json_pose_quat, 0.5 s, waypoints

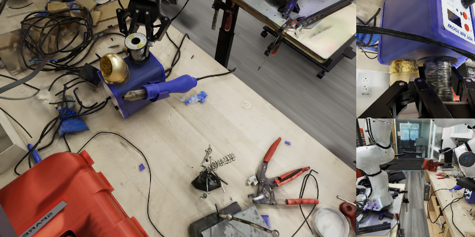R 684 17 175, 67 44 -60, -54 84 1, 38. Camera 901 413 653, -30 -34 -89, -74 67 -1
{"arm": {"position": [0.684, 0.017, 0.175], "rotation": [0.427, -0.252, 0.859, 0.130], "gripper": 0.038}}

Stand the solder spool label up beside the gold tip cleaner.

{"arm": {"position": [0.686, 0.023, 0.182], "rotation": [0.441, -0.256, 0.850, 0.132], "gripper": 0.000}}
